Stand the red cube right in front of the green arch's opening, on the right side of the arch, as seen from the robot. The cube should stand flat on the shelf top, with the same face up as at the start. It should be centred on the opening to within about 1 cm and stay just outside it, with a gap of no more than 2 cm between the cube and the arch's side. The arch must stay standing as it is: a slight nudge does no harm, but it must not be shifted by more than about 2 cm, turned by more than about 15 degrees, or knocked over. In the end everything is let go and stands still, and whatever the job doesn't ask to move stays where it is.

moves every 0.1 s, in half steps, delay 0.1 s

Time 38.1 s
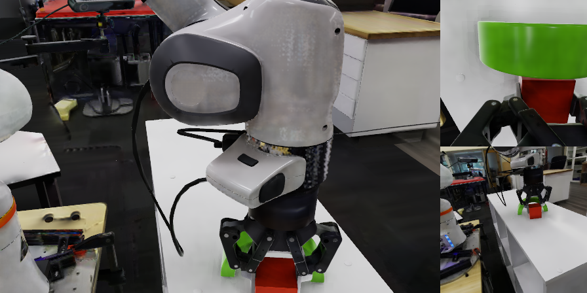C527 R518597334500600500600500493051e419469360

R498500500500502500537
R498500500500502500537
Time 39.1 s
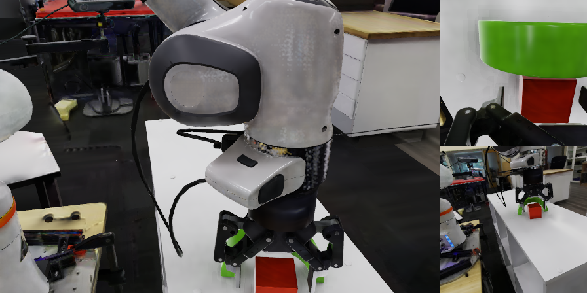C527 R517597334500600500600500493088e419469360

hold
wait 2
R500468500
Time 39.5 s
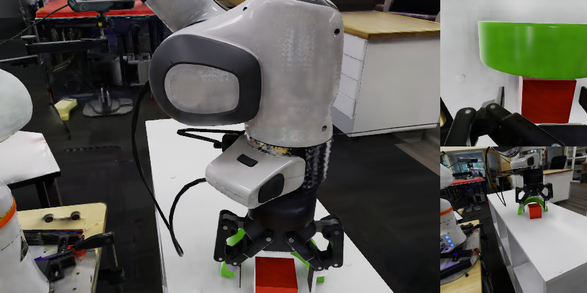C527 R517597334500600500600500492088e419469360

R500436500
R498396500
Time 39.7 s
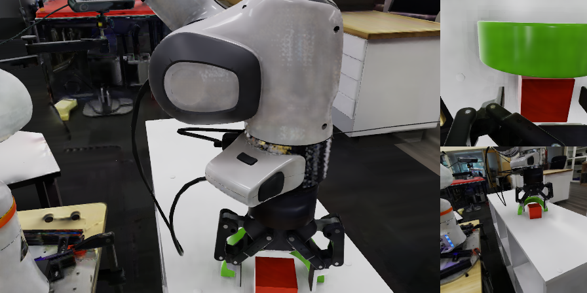C527 R518595334501600499600499492088e418468360

R496364502
R496346502
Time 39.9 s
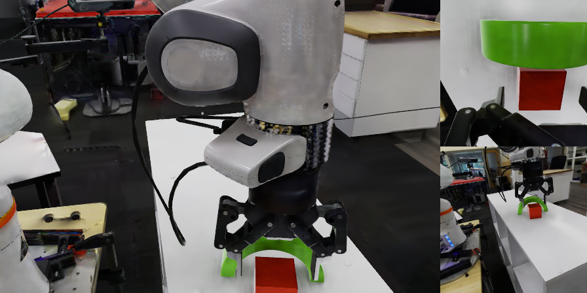C527 R518587334501600498600499492088e413468362

R496340504
R496388504
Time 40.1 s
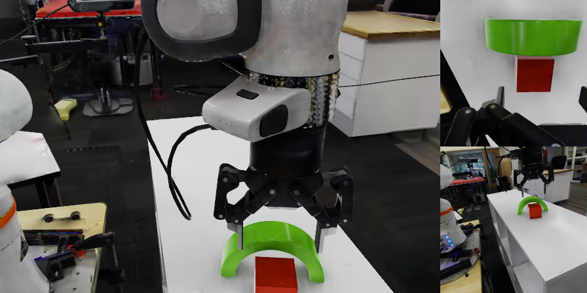C527 R518575334501600498600498492088e408468364

R498436502504498504500
R498480502507498505500
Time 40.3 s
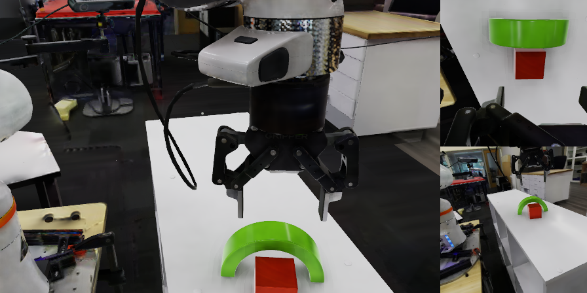C527 R517567334503600497600497491088e404468365

R500500502507498505500
R502504500507498505500
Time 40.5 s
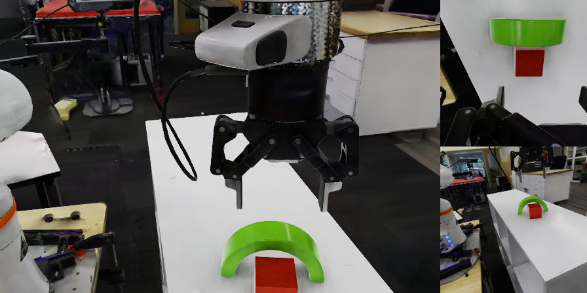C527 R517566334502600497600497491088e403468366

R502502500507498505500
R504502500507496505500
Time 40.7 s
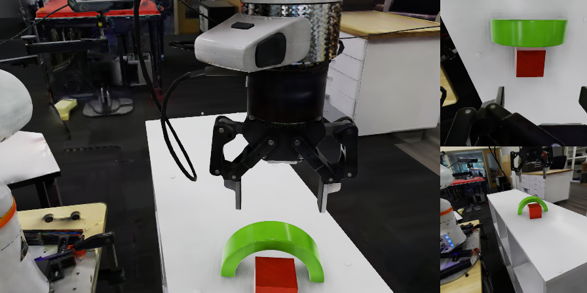C527 R517567334501600498600498491088e404468365

R506500501504496504500
R506498501
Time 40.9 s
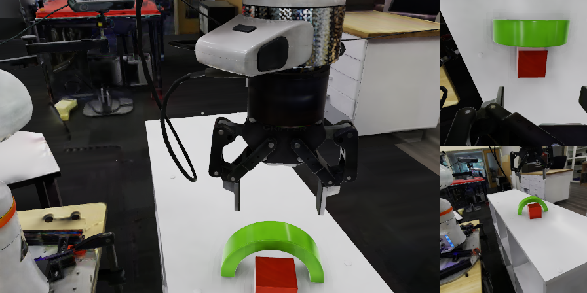C527 R517567334500600500600500492088e405468365

R504498504
R502498504
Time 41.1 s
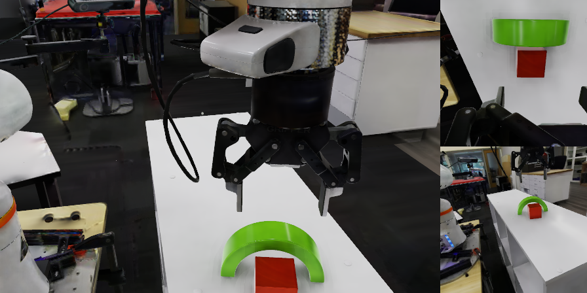C527 R517567334500600500600500492088e406468364

R500498504
hold
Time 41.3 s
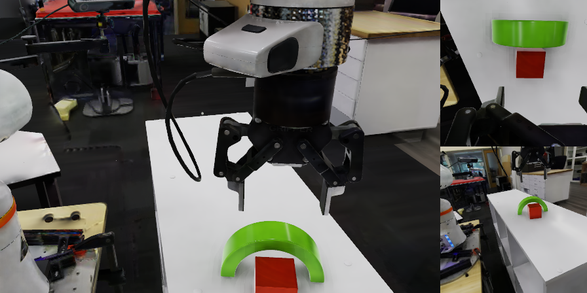C527 R518567334500600500600500493088e406468364

hold
hold
